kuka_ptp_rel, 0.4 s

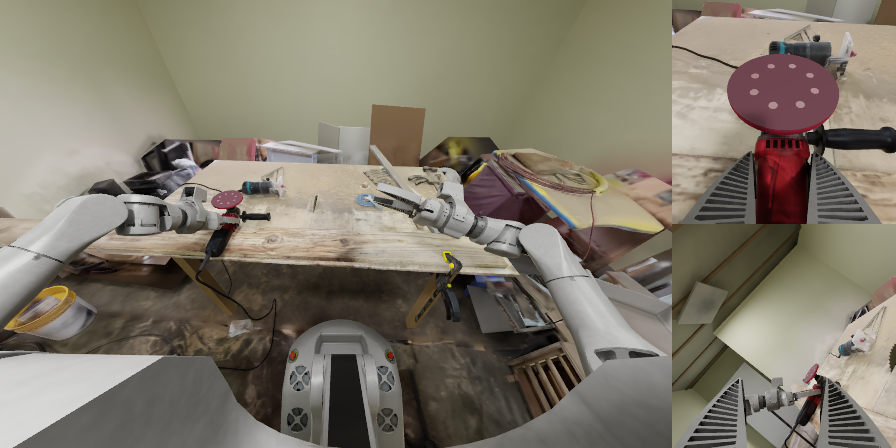R joints -72 -34 11 -100 74 -58 51, 352 -97 252, 37 92 15, 59 -11 -80, 91. L joints 82 61 -15 -110 -78 53 20, 447 454 65, 72 2 -69, 4 -100 0, 64. Base. Camera -103 27 552, 74 0 -67, 0 -100 0

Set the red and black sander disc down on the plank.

R: GRIP(92.5)
L: PTP_REL {A1 1.66, A2 0.74, A3 -7.31, A4 -1.21, A5 -5.32, A6 4.58, A7 -2.49}
L: GRIP(23.1)
